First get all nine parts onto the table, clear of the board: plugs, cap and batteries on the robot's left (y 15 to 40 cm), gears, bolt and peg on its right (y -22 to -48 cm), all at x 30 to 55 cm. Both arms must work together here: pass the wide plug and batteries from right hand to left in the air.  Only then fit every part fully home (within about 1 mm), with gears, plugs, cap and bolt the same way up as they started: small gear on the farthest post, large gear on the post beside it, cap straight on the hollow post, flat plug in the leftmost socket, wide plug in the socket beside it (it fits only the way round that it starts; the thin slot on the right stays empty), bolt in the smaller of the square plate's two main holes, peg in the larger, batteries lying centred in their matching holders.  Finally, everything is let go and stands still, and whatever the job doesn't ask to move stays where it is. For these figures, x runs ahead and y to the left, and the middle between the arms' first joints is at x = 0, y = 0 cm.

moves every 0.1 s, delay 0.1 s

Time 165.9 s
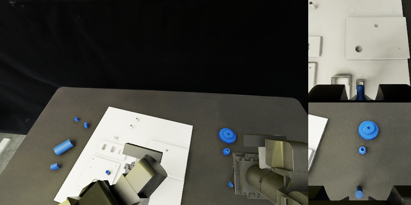C551 R558628276505584554600499493037 L488632270514588546596500472011

L499509500
R499502499 L499510499
L499508499
L499505499
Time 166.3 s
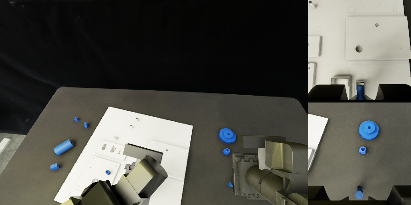C551 R558629275504584555600499494037 L487634270512588546596501472011

R499497502
R500498502
hold
hold
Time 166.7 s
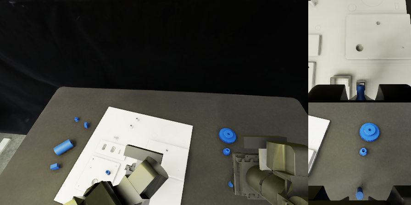C551 R558628276504582557600499495037 L487635270512588546596501473011

hold
R500502500 L500501500
R501504501 L500501499
R501508502 L500503499499500501490
R502512502 L500505499
R502517501498500501500 L500507500498500501490
R501519501497500501500 L500506500
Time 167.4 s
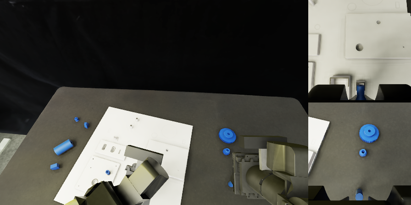C551 R558630277504582557600499495037 L487636270511588545596502473011

R500517501497500501500 L500505500
R499515501 L501504501499500500490
R500514501 L501504501
R500514500 L500504501
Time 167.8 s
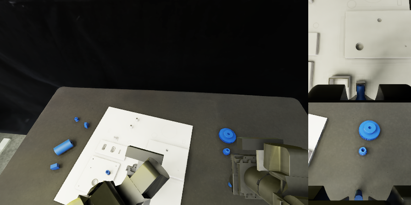C551 R558633277503582557600500495037 L487637270510589545596502473011

R500513500 L500502501
R500512499 L501501501
R500510500 L501501502
R500509500 L501501502
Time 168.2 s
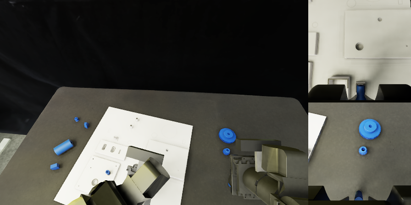C551 R558635277503582557600500495037 L487638270510589545596503473011

R500508499 L501500502
R500508499 L502499501
R500508498 L502499501
R500508498 L502499501
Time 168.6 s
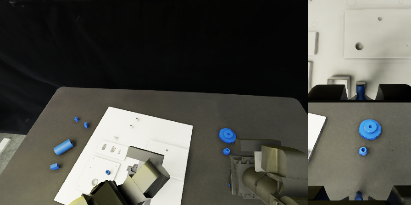C551 R558635277503582557600500495037 L487638270510589544596503473011

R500506498 L502499501
R500504499 L502499501
L502499501
L502499501
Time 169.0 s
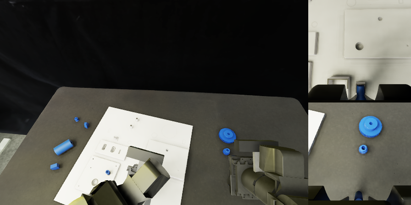C551 R558637277503583555600500495037 L487638270510589544596503473011

L502499501
L501499501
L501499502
L501499502
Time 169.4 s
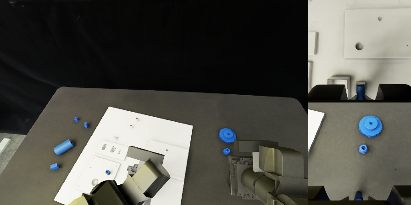C551 R558637277503583555600500495037 L487638270510589544596503473011

L501499501
hold
L501499501
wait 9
R500499500500500500464 L501499501501500500514
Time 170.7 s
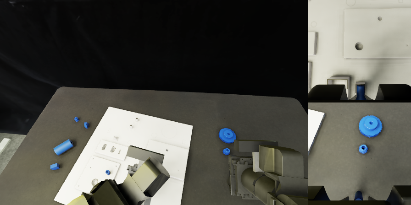C551 R558637277503583555600500495037 L487638270510589544596503472011

R500499500500500500464 L501499501501500500512
R500499500500500500478 L501499501501500500511
R500499500500500500487 L498501499
R500499500500500500487 L497501497
